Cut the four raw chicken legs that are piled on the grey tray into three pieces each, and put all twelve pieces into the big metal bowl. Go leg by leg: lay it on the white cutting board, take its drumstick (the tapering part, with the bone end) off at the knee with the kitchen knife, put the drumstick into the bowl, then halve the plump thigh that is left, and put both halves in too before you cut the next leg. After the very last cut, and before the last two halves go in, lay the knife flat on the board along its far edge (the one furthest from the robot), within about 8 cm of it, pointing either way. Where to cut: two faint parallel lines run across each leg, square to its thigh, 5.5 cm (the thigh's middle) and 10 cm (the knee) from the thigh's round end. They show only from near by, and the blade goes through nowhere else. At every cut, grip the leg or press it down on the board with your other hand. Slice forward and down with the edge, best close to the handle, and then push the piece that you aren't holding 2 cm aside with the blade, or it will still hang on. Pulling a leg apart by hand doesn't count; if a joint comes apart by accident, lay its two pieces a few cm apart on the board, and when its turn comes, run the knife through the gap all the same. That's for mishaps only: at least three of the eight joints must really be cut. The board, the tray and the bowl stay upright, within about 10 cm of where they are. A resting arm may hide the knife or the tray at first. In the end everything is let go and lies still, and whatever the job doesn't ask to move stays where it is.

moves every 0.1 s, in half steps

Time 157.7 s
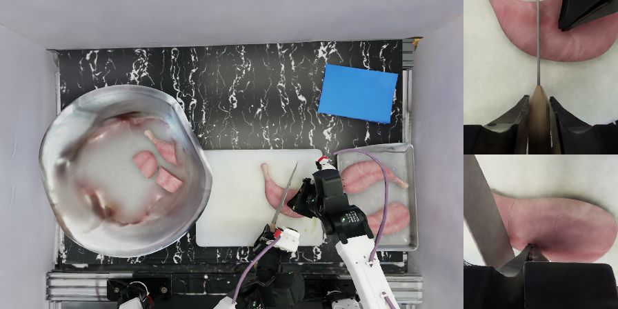C592 R545703211472595511589530465000 L530698193527567569593502462020

R500518500 L502538516
R500518500 L501540517
R500518500 L498534513
R500518500 L496532509496504502490
R500518500 L494534508496506502490
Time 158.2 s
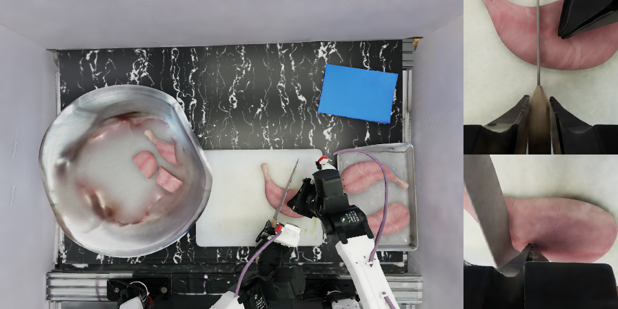C592 R545703211472595511589530465000 L531701196527567569593502462020

R500518500 L495536511494504501490
R500518500 L496540514494504501490
R500518500 L497544515494504501490
R500518500 L496546517494504501490
R500518500 L496546514493504500490
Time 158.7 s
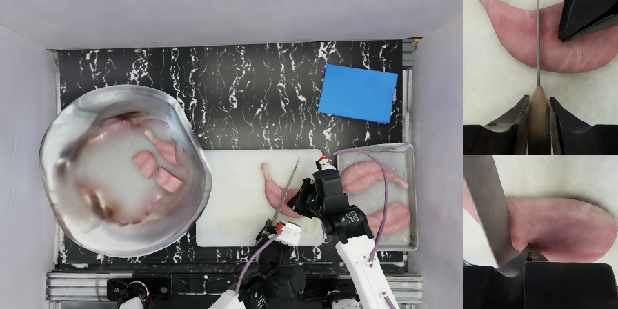C592 R545703211472595511589530465000 L532701197527566570592502462020

R500518500 L497544512493502500490
R500518500 L495544511493502500490
R500518500 L494542508493502500490
R500518500 L494542508492504502490
R500518500 L494542508492504502490
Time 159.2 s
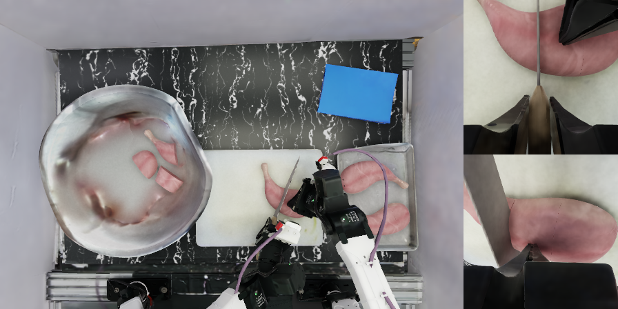C592 R545703211472595511589531465000 L532702198528566570592502462020

R500518500 L494540506492504502490
R500518500 L493536500493504503490
R500518500 L490520493495504504490
R500518500 L491510489497504505490
R500518500 L489510488496502507490
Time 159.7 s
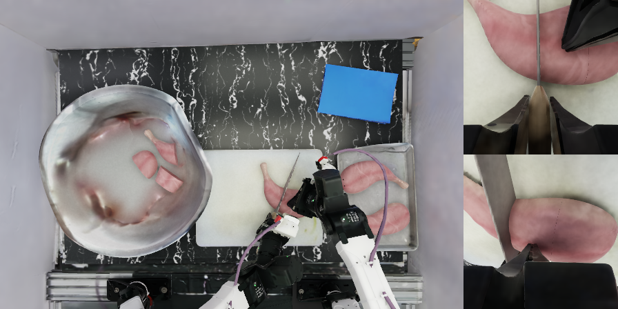C592 R545703211472595511588531465000 L533705200529566569592499462020

R500518500 L487510487496502507490
R500518500 L488510489496502507490
R500518500 L488510489496502507490
R500518500 L488510489496502507490
R500518500 L488508489497502508490
R500518500 L488508489497502508490
R500518500 L488508489497502508490
R500518500 L488508489496502507490
R500518500 L491506492497500505490
R500518500 L491506492497500505490
R500518500 L493506493498500506490
R500518500 L493506493497500505490
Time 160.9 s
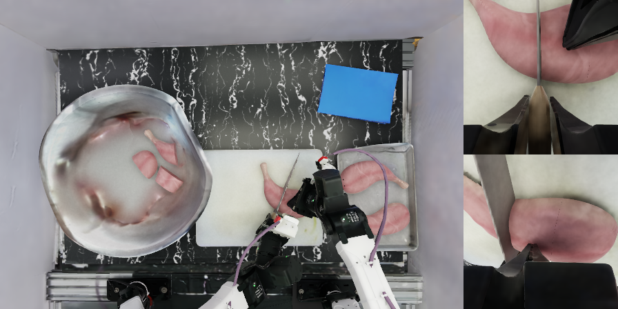C592 R545703211472595511588531465000 L532705200529566569592499461020

R501518498 L493506496
R500518500 L492506497
R500518500 L493506496
R500518500 L493506496
R500518500 L495506497
R501518498 L494506498
R501518498 L494506498
R500518500 L494506498
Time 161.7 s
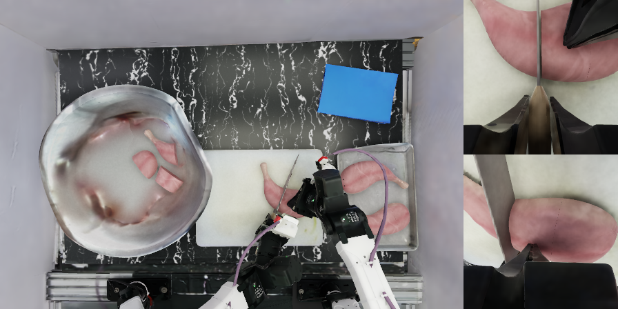C592 R545703211472595511588531465000 L532705199529567568592499461020

R500518500 L494506498
R500518500 L496506499
R500518500 L496506499
R500518500 L495506497
R500518500 L497506498
R500518500 L497506498
R501518498 L496506499
R500518500 L493496500
R500518500 L489486502
R500518500 L482484505
R500518500 L478484507
R501518498 L480484513
R501518498 L485484519507500497490
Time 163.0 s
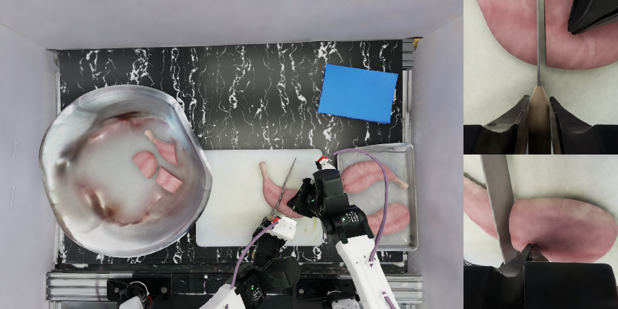C592 R545703211471595511588531465000 L529705197528571565591501460020

R501518498 L486484524508498496490
R501518498 L486482529508498496490
R501518498 L483482532509496494490
R501518498 L484482535509496494490
R501518498 L488482536511494495490
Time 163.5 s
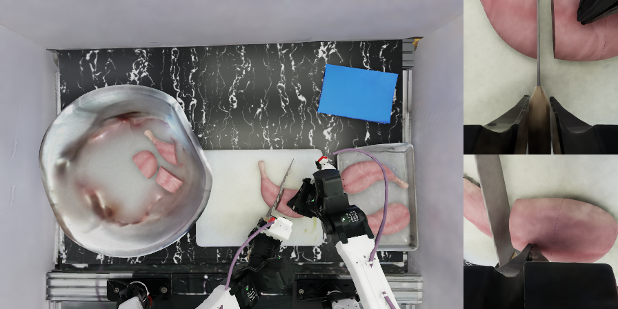C592 R545703211471595511588531465000 L526705196529572563591501458020

R501518498 L497482537512494493490
R501518498 L501482534512494493490
R501518498 L501482534512494493490
R501518498 L501482534512494493490
R501518498 L502482533512494493490
R501518498 L503482531510494492490
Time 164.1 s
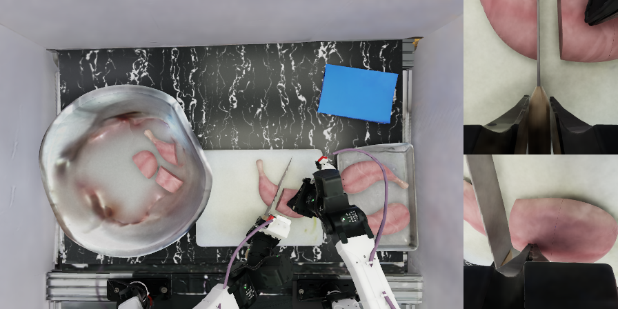C592 R545703211471595511588531465000 L525705198528572564591502458020

R501518498 L508484524510494492490
R501518498 L511484517508496491490
R501518498 L515484510508496491490
R501518498 L517484507506498492490
R501518498 L518484505506498492490
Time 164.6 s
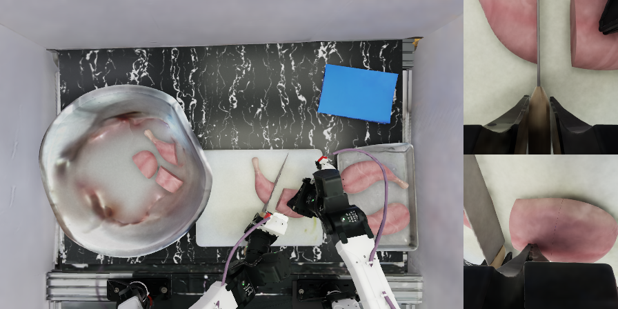C592 R545703211471595511588531465000 L523705200526571566592504460020

R501518498 L519484503504500491490
R501518498 L521484502504500491490
R501518498 L521486502503500492490
R501518498 L521486502501500491490
R501518498 L519486500501502491490
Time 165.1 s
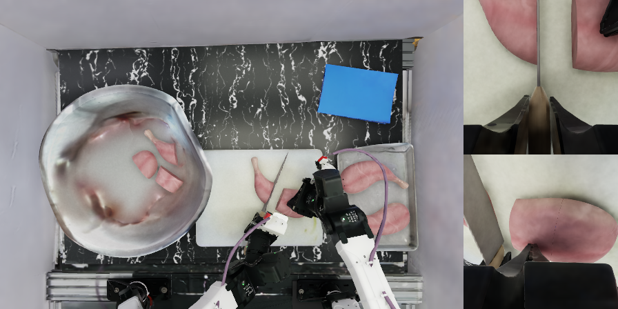C592 R545703211471595511588531465000 L523705200525570567592504461020

R501518498 L519488500501502491490
R501518498 L517488499502502494490
R501518498 L513490499
R501518498 L511492498
R501518498 L507494500
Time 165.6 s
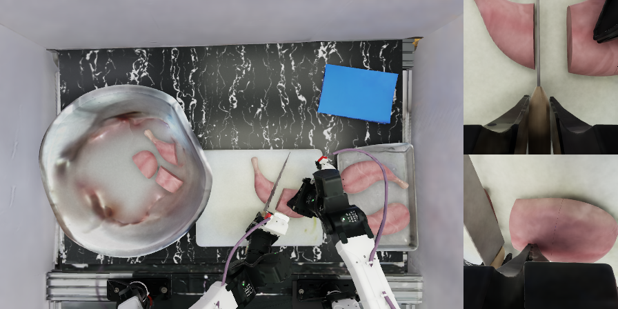C592 R545703211471595511588531465000 L525704201527569568592502461020

R501518498 L506496499
R501518498
R501518498
R501518498
R501518498 L504484491
R501518498 L508464484
R503518499 L499440468
R501518498 L486426452
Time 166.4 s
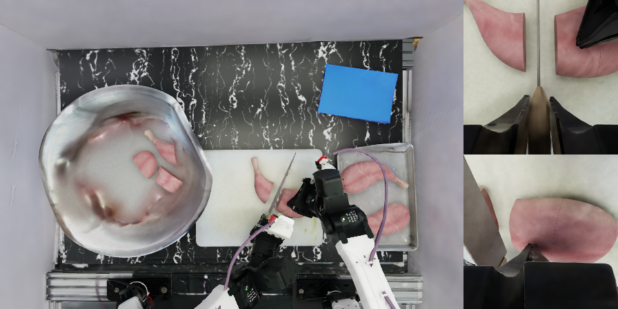C592 R545703211471595511588531465000 L528700199529568567592501460020

R501518498 L469422446
R501518498 L451418436
R501518498 L445416435
R501518498 L438426430504494498490
R501518498 L424454426502496501490
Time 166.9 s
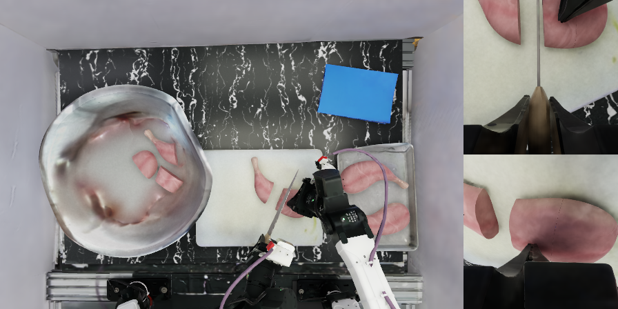C592 R545703211471595511588531465000 L525686187532567567591498458020

R501518498 L409482423500498507490
R501518498 L402500423501498510490
R501504498 L400506429502500508490
R501490498 L403508433504502505490
R501476498 L401510437504502505490
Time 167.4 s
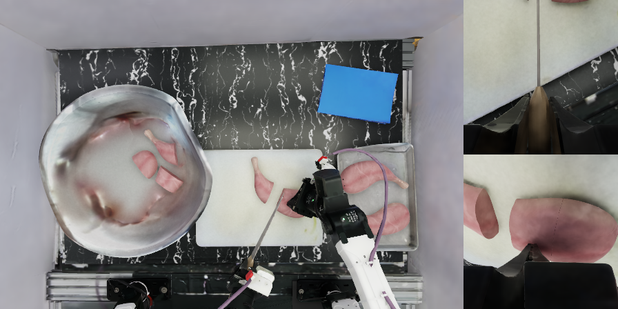C592 R545703211471595511588531465000 L512685172534568565589499455020

R499466502501496496500 L403512440507504504490
R495456504503494495500 L406514440507504504490
R491446506508492496500 L403518440507504504490
R488452511513488494540 L401520444506504506490
R481458511522482493540 L401522446507502507490
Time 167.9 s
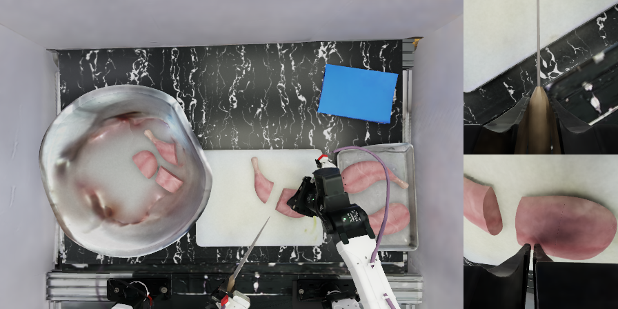C592 R544701212473596511590529467022 L499686158541566563586497448020

R478462512527478492540 L399522450507502507490
R474464521535474490540 L399526450509502508490
R474466528540472490540 L394528454509500508490
R478470526537476491530 L407526470509498511490
R476476525540474490507 L418524486509494511490
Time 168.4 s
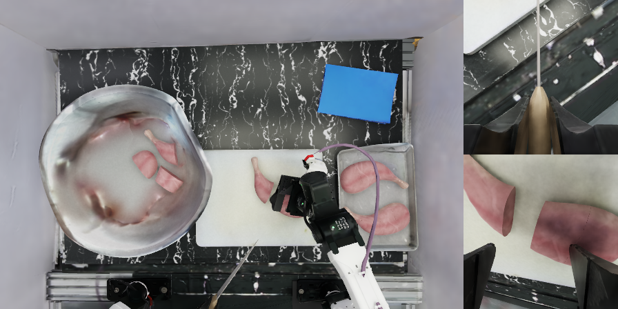C592 R540700214475594521595528485082 L488688144547566559581495442020

R474476528543472490500 L430520501512492511490
R469474532548468489500 L441520513512492511490
R461474541553464489500 L450516517512494511490
R453474553556462492500 L460514524512494511490
R447474561561462495500 L463512526512494511490
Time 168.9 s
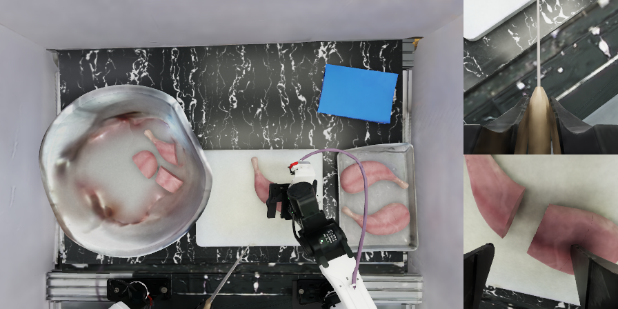C592 R537701214480592532598519508083 L484689142546566560582495443020

R443474568562460498500 L465512525514496512490
R441474571563462499500 L465512525514496512490
R446474567553470504500 L470510521512498511490
R445474565550472504500 L479506517507498507490
R448474557544474505500 L490502508
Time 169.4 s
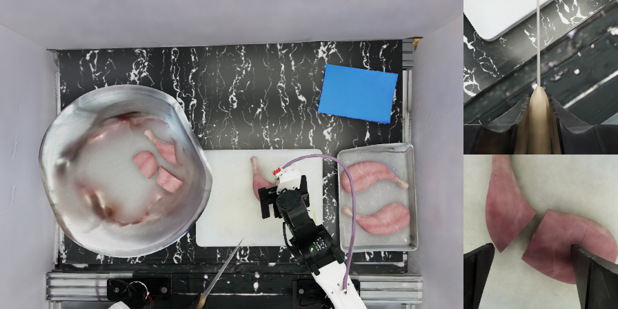C592 R533701219477585547595510529083 L480690145542565564583501445020

R450474551543474504500 L498500503
R452474543536478504500
R457474536533480505500
R458474535531480504500
R457476532532478502500
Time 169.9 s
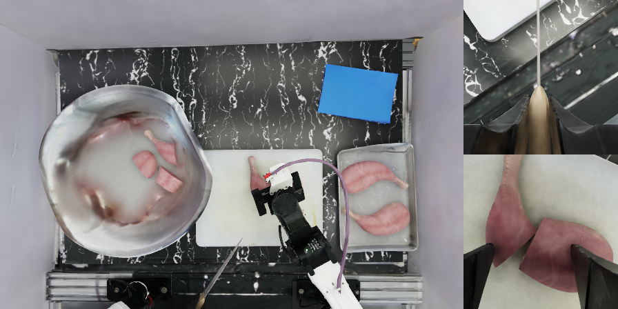C592 R530701223473578556592503540083 L479690145541564564583501445020

R458474527528482504500
R463474523523486505500
R468474520517490507500
R476476515513494506500
R481480511508496506500
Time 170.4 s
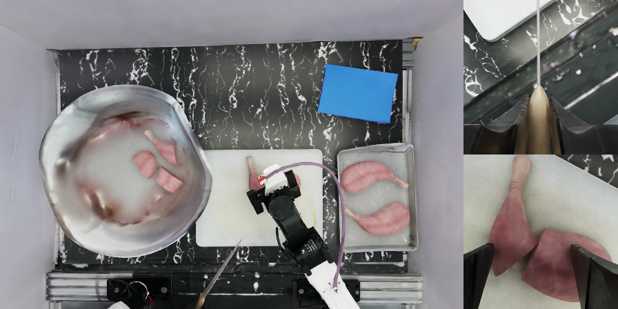C592 R527700226470574560589500545083 L479690145541564564583501445020

R483482508507496504500
R487484506505496503500
R489486505
R492486504
R494488506
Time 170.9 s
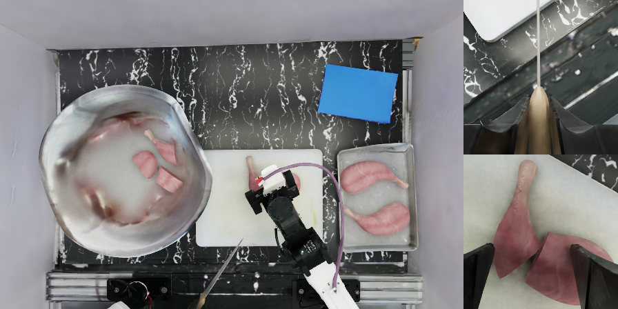C592 R525700226468573561588500547083 L480690145542564564583501445020

R497488505
R497488505
R498488506
R498488506
R498490506
R501494503
R500496500
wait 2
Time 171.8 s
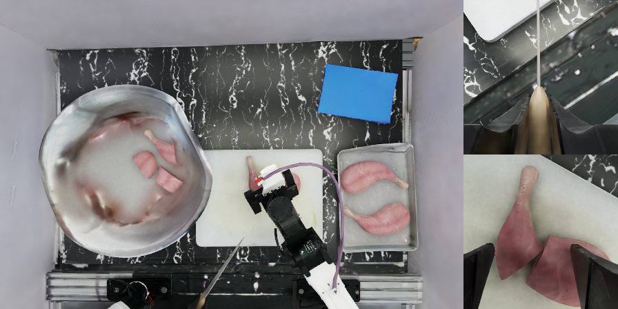C592 R524699226467572561588500547083 L480690145542564564583501445020

R488502507489504495486
R475506512478506490486
R461514520466506482490
R461540508452508475500
R486574488452510475500
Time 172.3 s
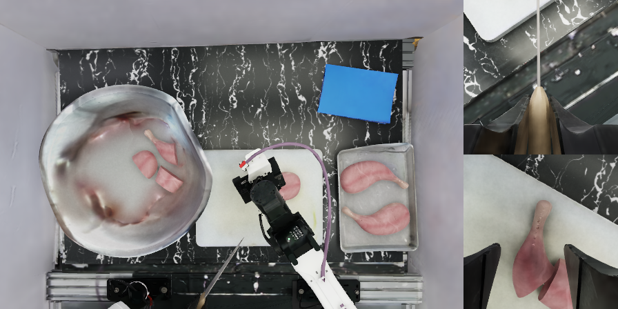C592 R515694234468577556588501548070 L480690145542564564583501445020

R507590471458512477500
R525594462469510482500
R524584468478510486500
R517570478487508491500
R516570479489508491500
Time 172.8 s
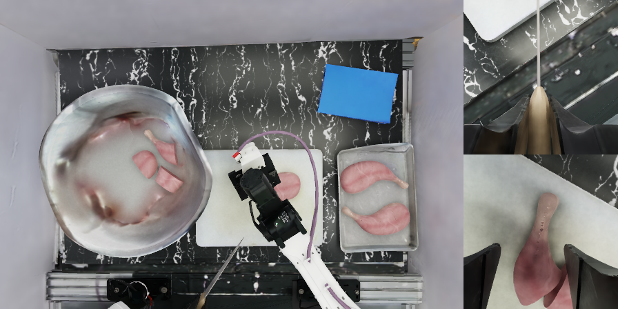C592 R515703233474584547589502546070 L480690145542564564583501445020

R516568479491506492500
R515564481491506492500
R515556484491506492500
R514548486493506493500
R515544484493506493460
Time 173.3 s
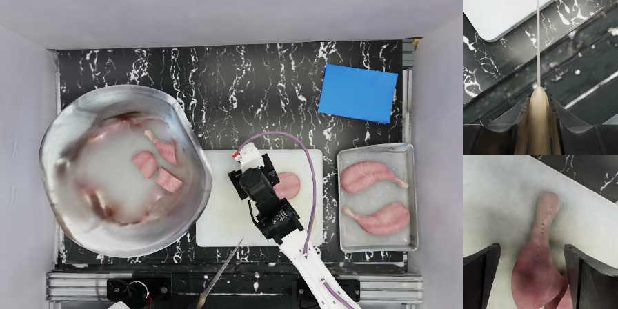C592 R515706232474585547589502546065 L480690145542564564583501445020

R517542482493506493460
R518542481491506492460
R516542479490506493468
R516542479490506493470
R516540479490506493471
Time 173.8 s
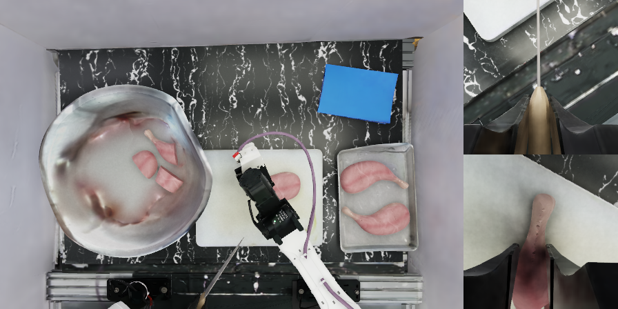C592 R515706233475584548589501545030 L480690145542564564583501445020

R516540479490504493471
R516542479488504492471
R514518478491502496490
R512496479491500499490
R504454479494498506490
R495410478495494511490
R469372477498490521490
R439336486506488528490
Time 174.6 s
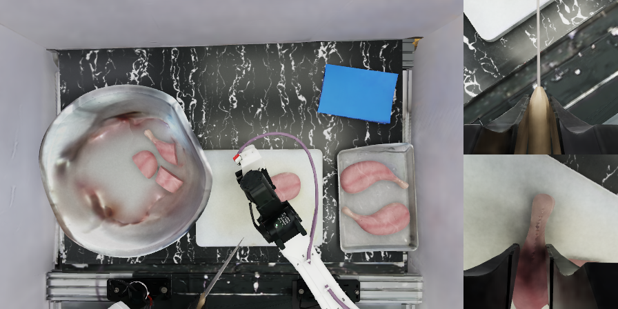C592 R514701230472585545588504547029 L480690145542564564583501445020

R443358496510492525490
R430362490510490528490
R426372482506490528490
R402374481506488530490
R378368484512486537490
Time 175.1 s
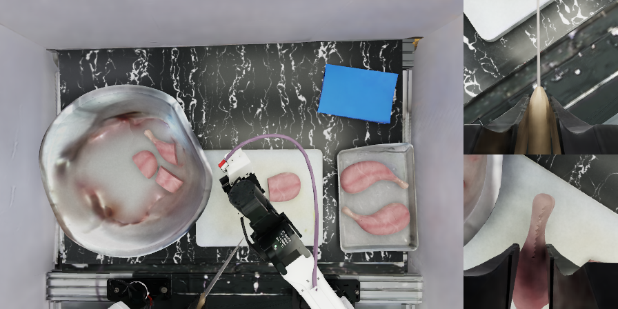C592 R500679230457577548584514553029 L480690145542564564583501445020

R376400485511488534490
R384442483505490529490
R392470493502492526490
R421478503503496521490
R416472507508496524490
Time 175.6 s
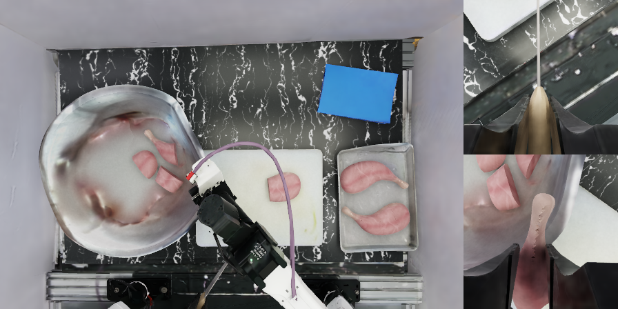C592 R482675226447571546578522558029 L480690145542564564583501445020

R408458509511494527490
R388452510515494532490
R404454511513494528490
R406460507513494528490
R407458510513496528490
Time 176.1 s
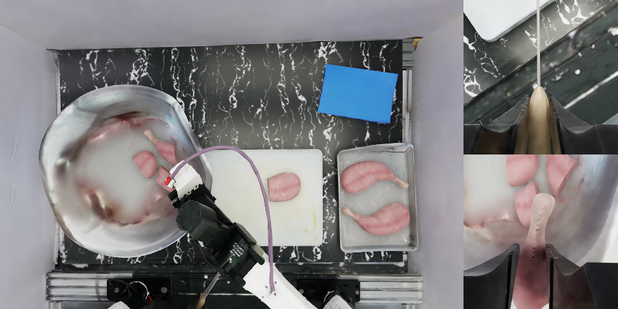C592 R467676225439565545574526562029 L480690145542564564583501445020

R391454512515496532490
R407452510513496528490
R405454506513496528490
R405452509513496528490
R395450514515496532490
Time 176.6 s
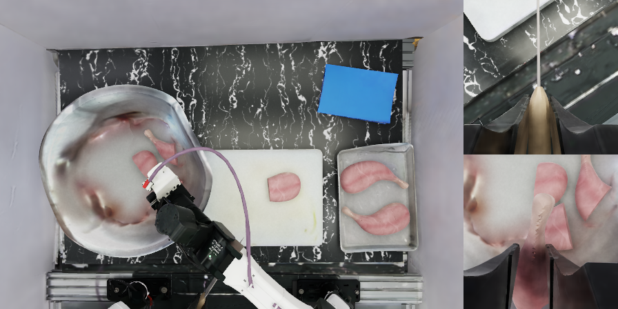C592 R452676224432558544569531566029 L480690145542564564583501445020

R413452512515496529490
R412456506513496528490
R409454507513496530490
R394446511516496534490
R412448509513498530490
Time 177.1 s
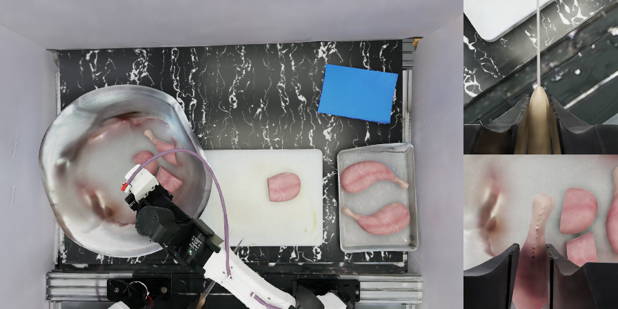C592 R436678223425550543563535569029 L480690145542564564583501445020

R419470506511498527490
R426486506511498524490
R418498511511498524490
R435490512510500521490
R448502509508500517490
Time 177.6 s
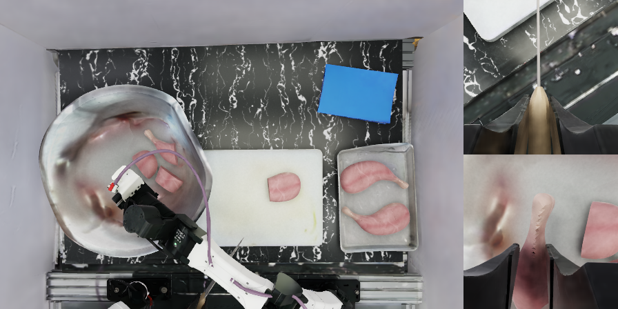C592 R425688222422547541560537571029 L480690145542564564583501445020

R464506507507502514490
R465506513508502517490
R468500515508502517490
R473510511506502513490
R477510509505502511490
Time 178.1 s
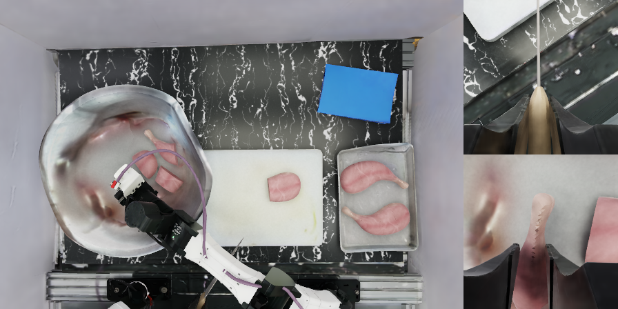C592 R422696223422547541560537571029 L480690145542564564583501445020

R478506507505502511490
R479504506505502511490
R481494507505502511490
R483490508505502511490
R486490507505500511490
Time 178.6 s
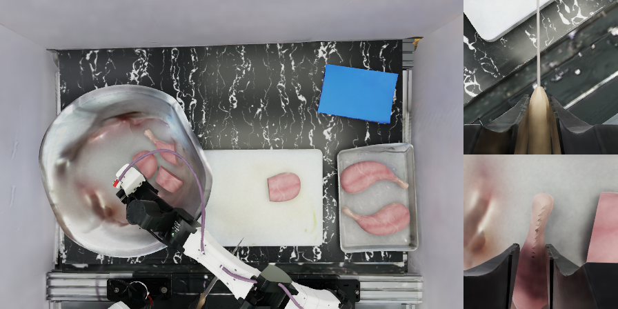C592 R421701223422547542560537571029 L480690145542564564583501445020

R486496507503500509490
R487504506504500508490
R489510505503500507490
R491514503
R493514503
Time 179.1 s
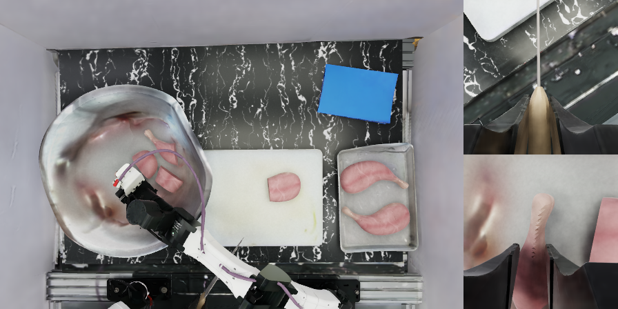C592 R420700223421544542559538571029 L480690145542564564583501445020

R494516501
R496516502
R496516502
R497516501
R497514501
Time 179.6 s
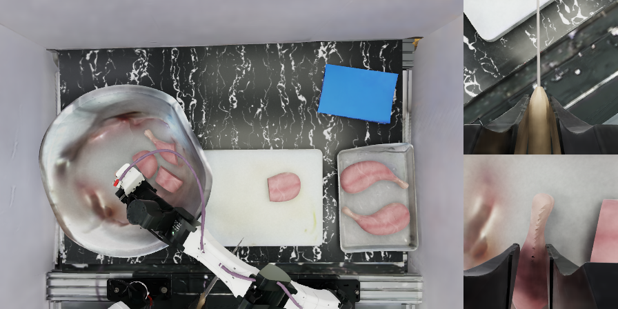C592 R420701224420543543559538571029 L480690145542564564583501445020

R497514501
R500514500
R500512500
R501512498
R504512498
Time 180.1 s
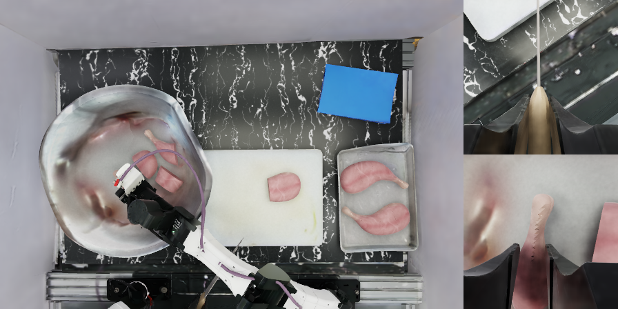C592 R419701224420541543558539572029 L480690145542564564583501445020

R504512498
R504512498
R504510498
R504510498
R504510498
R504510498
R504510498
R504510498
R504510498
R504510498
R504510498
R504510498498500496517
R504510498498500496517
R504510498498500496516
R500492500
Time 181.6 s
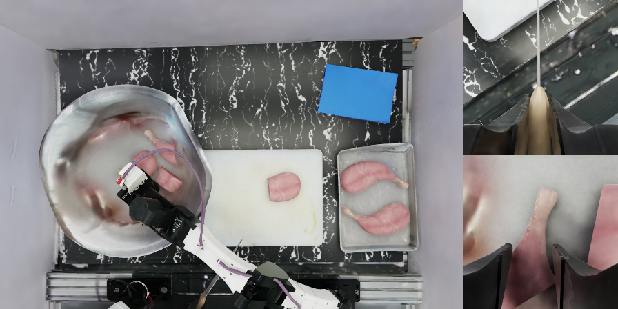C592 R421707223422546542560538571045 L480690145542564564583501445020

R492462504506500506500
R492464504506500506500
R494464506506500506500
R499442502506500506500
R504420498506500506500
R521382490504496501500
R537344481505490496500
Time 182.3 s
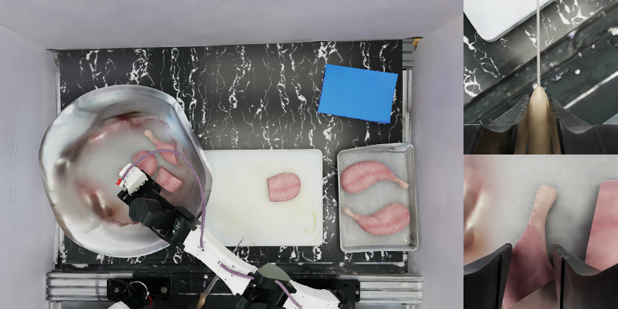C592 R423705222423550541561536571045 L480690145542564564583501445020

R529348485507490500500
R544360491508486498500
R561396495507482493500
R582430492504476483500
R569450500503482488500
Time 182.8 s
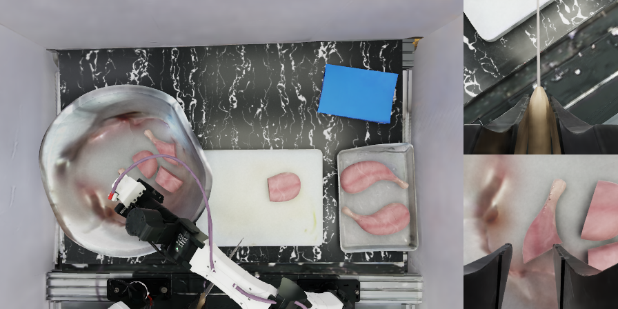C592 R431689217424555534556529578045 L480690145542564564583501445020

R577452510504484491540
R580452513506482492540
R592452506505478489532
R571444509506482494505
R573440510506482494500
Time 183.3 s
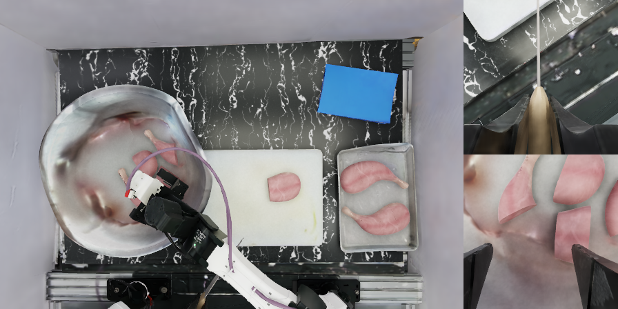C592 R446689219428564527551523583087 L480690145542564564583501445020

R577444508506480494500
R593454501505476489500
R577458503504480493500
R578456506506480492500
R580458503506478492500
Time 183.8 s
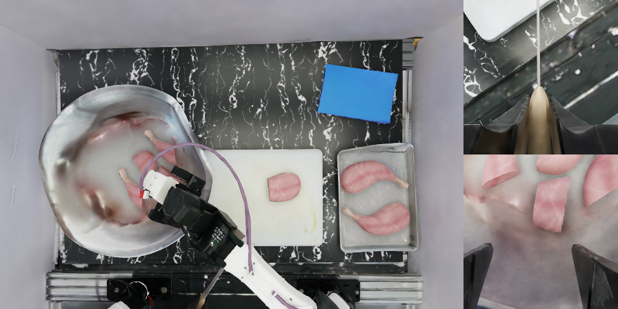C592 R460686219432571520544517588087 L480690145542564564583501445020

R592462499503476488500
R579462500503480492500
R582462504504480491500
R585466499504478491500
R594472495503476485500
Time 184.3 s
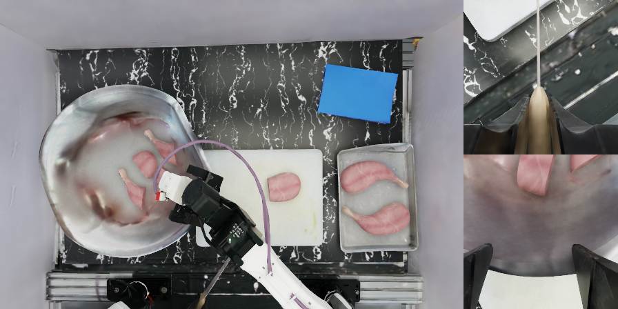C592 R475685220438578513534512593087 L480690145542564564583501445020

R580472495502482489500
R582476496502480489500
R583480495502478489500
R595486494502476487500
R579484497501482491500
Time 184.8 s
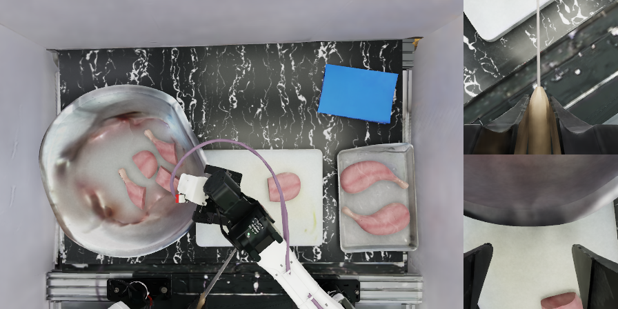C592 R491686220447585507525507597087 L480690145542564564583501445020

R580490495502482489500
R580494495502480489500
R591502493502476487500
R576496498502482489500
R578498499503482488500
